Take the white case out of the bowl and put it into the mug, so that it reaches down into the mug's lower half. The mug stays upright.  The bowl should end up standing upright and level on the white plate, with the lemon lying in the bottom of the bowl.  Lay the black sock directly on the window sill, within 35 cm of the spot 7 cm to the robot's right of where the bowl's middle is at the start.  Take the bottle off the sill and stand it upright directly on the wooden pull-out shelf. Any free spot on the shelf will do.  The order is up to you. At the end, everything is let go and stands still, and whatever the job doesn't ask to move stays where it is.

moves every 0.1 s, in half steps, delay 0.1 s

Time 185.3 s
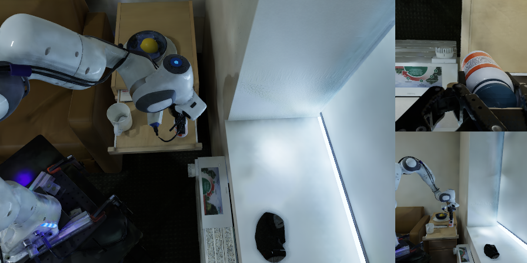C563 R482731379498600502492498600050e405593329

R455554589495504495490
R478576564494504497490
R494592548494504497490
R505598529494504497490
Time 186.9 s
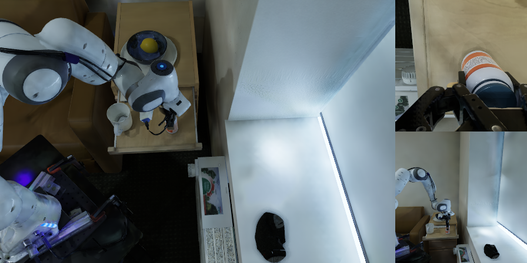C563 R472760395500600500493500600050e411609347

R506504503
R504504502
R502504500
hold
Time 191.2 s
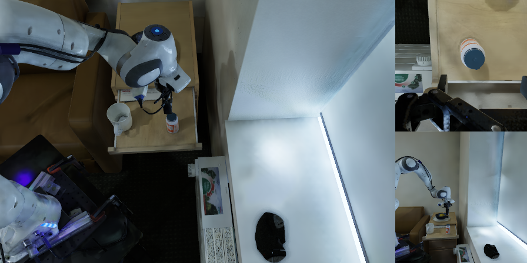C563 R473725395500600500494500600088e399592332

R502502502
R502502502
R502502502
R502502502
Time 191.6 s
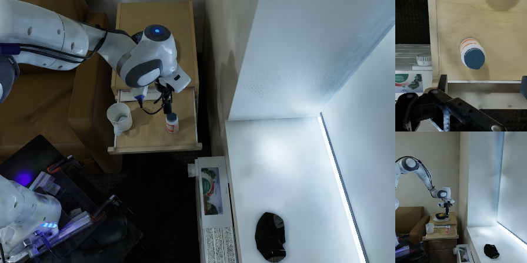C563 R473725395500600500494500600088e399592332

R502502502
R502502502
R502502502
R502502502
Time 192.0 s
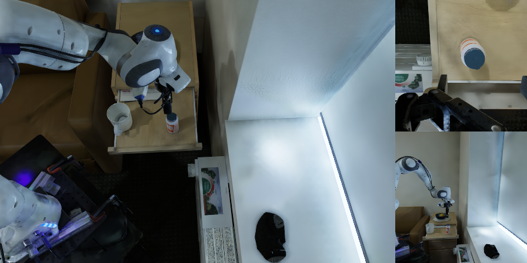C563 R473725395500600500494500600088e399592332

R502502502
R502502502
R502502502
R502502502
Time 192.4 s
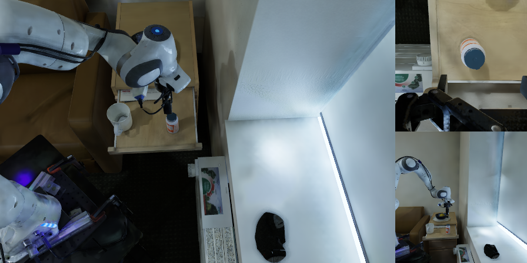C563 R473725395500600500494500600088e399592332

R502502502
R502502502
R502502502
R502502502
R502502502
done
